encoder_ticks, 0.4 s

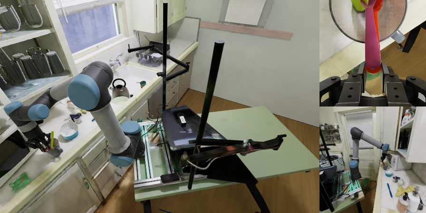R joints -199 -80 109 -107 -84 56, 494 5 150, -16 17 -97, -96 -27 11, 18. Camera -62 674 954, -13 -75 -65, -99 17 0
-211,1139,3284,830,1098,2681,18

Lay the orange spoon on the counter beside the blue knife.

-199,1122,3270,860,1100,2694,0
